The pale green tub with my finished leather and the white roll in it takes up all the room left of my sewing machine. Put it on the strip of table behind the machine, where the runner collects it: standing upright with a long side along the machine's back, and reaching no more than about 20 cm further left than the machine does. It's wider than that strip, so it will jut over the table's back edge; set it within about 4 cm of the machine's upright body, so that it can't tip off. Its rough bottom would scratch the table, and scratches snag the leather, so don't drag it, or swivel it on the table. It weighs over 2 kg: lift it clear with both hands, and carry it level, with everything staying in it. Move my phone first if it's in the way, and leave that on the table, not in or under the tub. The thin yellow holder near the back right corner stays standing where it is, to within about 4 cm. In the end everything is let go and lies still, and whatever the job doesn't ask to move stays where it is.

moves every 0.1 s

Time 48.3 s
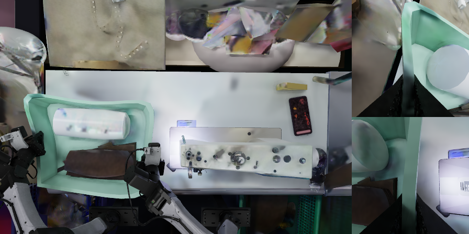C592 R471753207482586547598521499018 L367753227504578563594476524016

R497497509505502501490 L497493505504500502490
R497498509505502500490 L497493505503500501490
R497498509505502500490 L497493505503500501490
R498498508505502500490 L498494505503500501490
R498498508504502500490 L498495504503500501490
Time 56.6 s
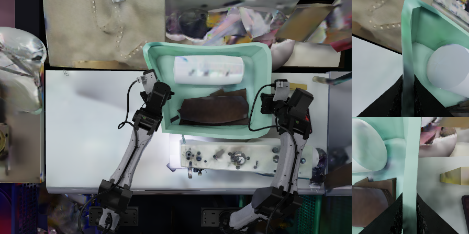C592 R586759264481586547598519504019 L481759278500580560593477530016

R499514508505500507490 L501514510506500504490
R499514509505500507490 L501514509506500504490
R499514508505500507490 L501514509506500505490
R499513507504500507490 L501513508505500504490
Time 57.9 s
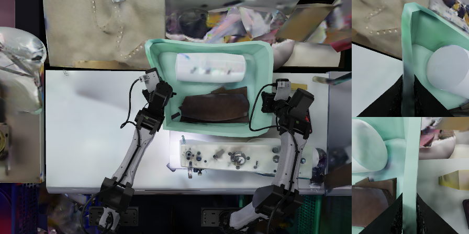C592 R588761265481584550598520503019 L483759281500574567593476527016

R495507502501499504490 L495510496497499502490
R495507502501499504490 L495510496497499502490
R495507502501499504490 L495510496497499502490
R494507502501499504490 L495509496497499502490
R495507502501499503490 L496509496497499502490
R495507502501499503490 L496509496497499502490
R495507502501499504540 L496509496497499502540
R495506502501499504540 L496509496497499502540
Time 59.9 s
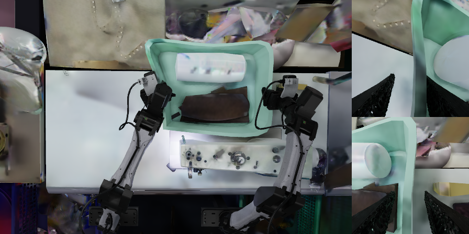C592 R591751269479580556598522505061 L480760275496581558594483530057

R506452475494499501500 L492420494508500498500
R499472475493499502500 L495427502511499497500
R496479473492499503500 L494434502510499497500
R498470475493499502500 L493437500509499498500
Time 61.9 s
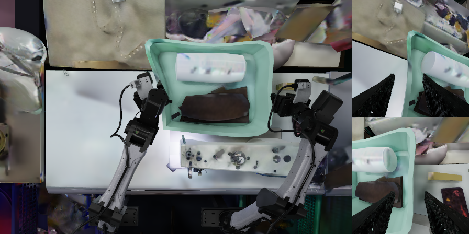C592 R593737262477583551597524504061 L478734273498576565594479528057

R500496500 L499505500
L499505500
R501503501 L500505499
R501504501 L500505499
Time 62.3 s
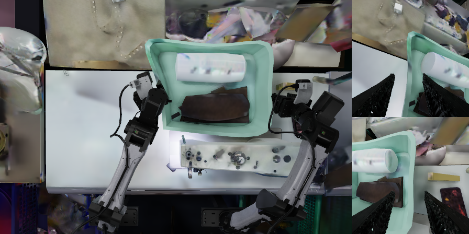C592 R593735262478583552597523504061 L478734274498575566593478528057

R501504501 L500505499
R501504501 L500505499
R501504501 L500505499
R501504501 L500505499
R501504501 L500505499
R501504501 L500505499
R501504501 L500505499
R501504501 L500505499
R500504500 L500504499
R500504500 L501503499
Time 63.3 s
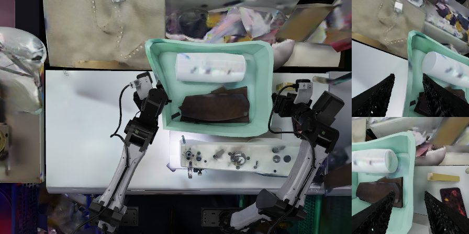C592 R593735262478583552597523504061 L478735273497576565594479528057

R500504500
R500503500
R500503500
R500503500
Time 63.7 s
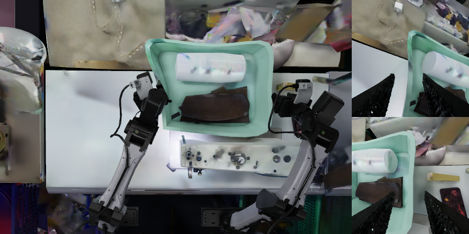C592 R593735262478583552597523504061 L478735273497576565594479528057

R500503500
R500503500
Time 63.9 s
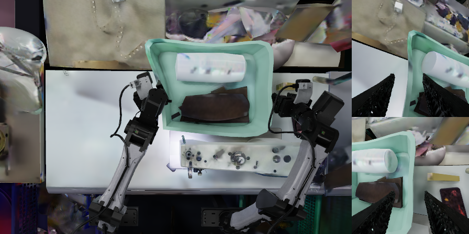C592 R593735262478583552597523504061 L478735273497576565594479528057

done
